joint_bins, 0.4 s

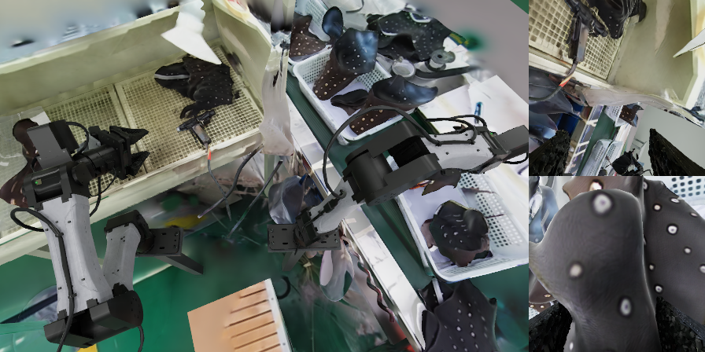R joints -74 103 81 -40 -30 15, 198 -624 210, 59 -26 -77, -81 -22 -55, 64. L joints 20 34 46 -59 44 -61, 192 173 300, 69 -49 -53, 50 -21 84, 60. Camera -174 -110 880, 42 -1 -91, -4 -100 0

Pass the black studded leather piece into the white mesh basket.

125 136 105 158 127 126 77 133 122 121 134 125 93 162
